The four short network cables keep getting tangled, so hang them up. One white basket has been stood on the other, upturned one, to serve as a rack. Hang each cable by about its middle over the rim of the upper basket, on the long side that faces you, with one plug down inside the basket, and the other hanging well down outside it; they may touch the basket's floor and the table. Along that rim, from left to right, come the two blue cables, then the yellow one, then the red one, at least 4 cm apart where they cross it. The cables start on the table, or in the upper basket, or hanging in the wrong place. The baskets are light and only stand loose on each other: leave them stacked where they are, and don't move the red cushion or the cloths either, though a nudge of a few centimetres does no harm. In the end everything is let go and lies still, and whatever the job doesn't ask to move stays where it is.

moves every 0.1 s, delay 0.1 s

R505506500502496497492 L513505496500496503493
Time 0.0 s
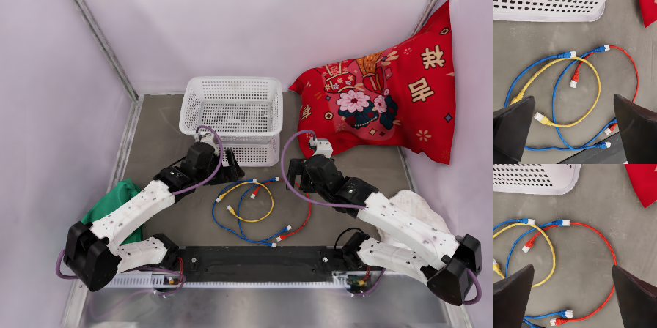C561 R535700349478564574596526507086 L482703353547567557585449490085

R510512499504491495492 L526511492499491506493
R518522499507483491481 L548520485498483511481
R521524500511477489487 L562522485499475514486
R520522502513472487478 L567517490502468515477
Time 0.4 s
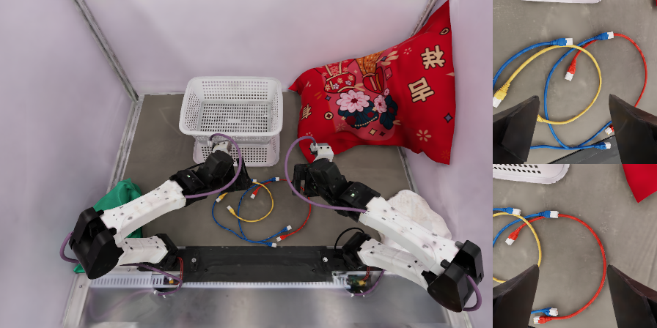C561 R542708347477565572597518515065 L495712345537576554591460495066

R516521503515468487487 L565514495505463514486
R510514504514470489485 L547510499506465512484
R505510504513473491493 L531506501506469510493
R497500505511479495495 L507499504505477507495
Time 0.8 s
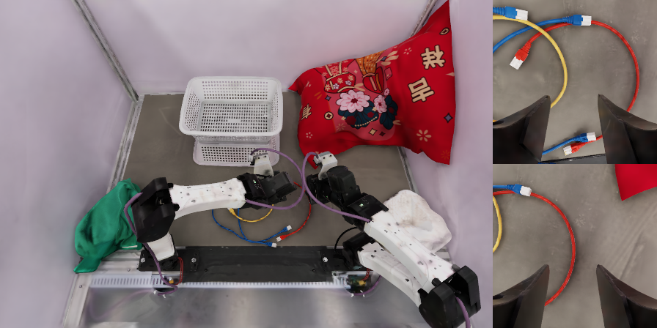C561 R551717346470564571593504536047 L518720341512579560595473517047

R492494505509485498500 L494493506505484505500
R491491506508490500500 L488490507505490503500
R492491506506494501500 L490490507505493502500
R494492505505496501500 L495489507505495501500
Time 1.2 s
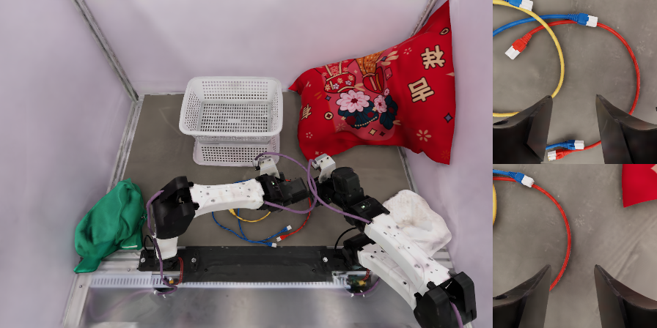C561 R550717346464562570589500546047 L517721341503579561593476527047

R495493505505497501500 L496489507505496501500
R496494504504498501500 L498490506504498501500
R497496503503499501500 L499494504
R498498501 L499497501
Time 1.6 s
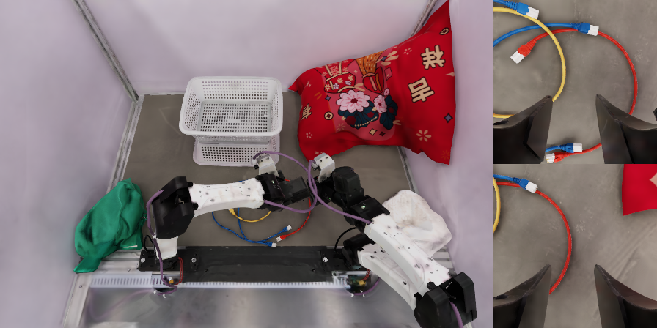C561 R549716348462559571588499548047 L516718343500577564592475529047

hold
hold
hold
L502500499
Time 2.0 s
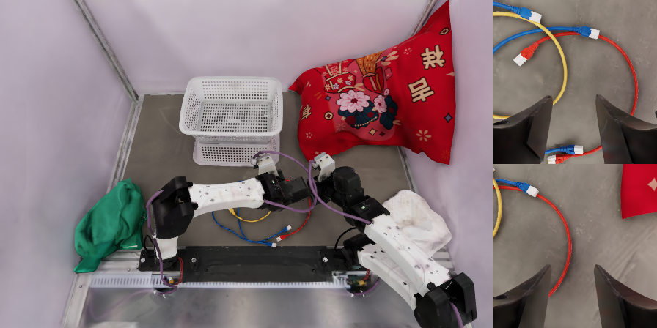C561 R549716348461558571588499548047 L516718343499576565593476529047

L502500499
L502500499
L502500499
L502500499
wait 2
L500509504498502502500
L498519508496503504500
L496533514493505507500
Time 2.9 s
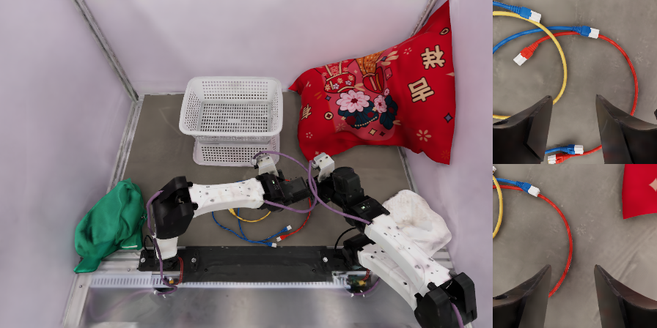C561 R549716348461558571588499548047 L516718343500576565593477528047

L494546518490507510500
L492549519489507511500
L492545515490507510500
L495533507492506507500
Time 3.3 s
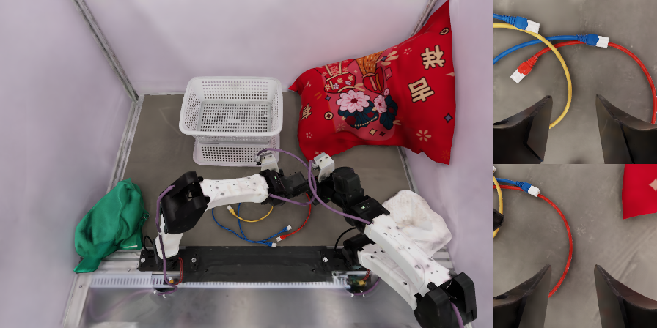C561 R549716348461558571588499548047 L514730349494580560596488526047

L498524501493505504500
L498519499494503503500
L498517500495502502500
L497517500495501502500
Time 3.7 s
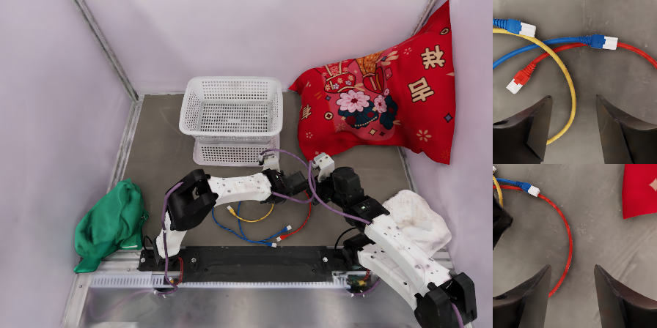C561 R549716348461558571588499548047 L514734349494582557597492522047

L497516501496501501500
L497515501496500501500
L497515501496500501500
L496516501496500502491
